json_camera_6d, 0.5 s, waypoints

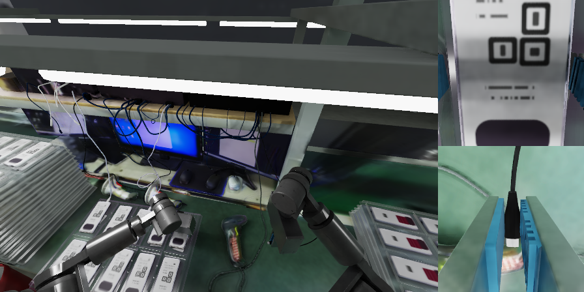R 182 311 587, 0 80 60, 3 60 -80, 9. L -157 351 732, 4 65 76, 98 11 -15, 73. Base. Camera 741, 0 -80 -60
{"right": {"position": [0.182, 0.311, 0.587], "rotation": [1.000, -0.014, 0.025, 0.028, 0.600, -0.799], "gripper": 0.009}, "left": {"position": [-0.157, 0.351, 0.732], "rotation": [0.181, -0.748, 0.638, 0.983, 0.112, -0.147], "gripper": 0.073}, "base": [0.000, 0.000, 0.000]}

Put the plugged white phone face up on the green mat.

{"right": {"position": [0.183, 0.313, 0.586], "rotation": [1.000, -0.017, 0.025, 0.030, 0.595, -0.803], "gripper": 0.000}, "left": {"position": [-0.157, 0.350, 0.730], "rotation": [0.182, -0.747, 0.640, 0.983, 0.113, -0.148], "gripper": 0.050}, "base": [0.000, 0.000, 0.000]}
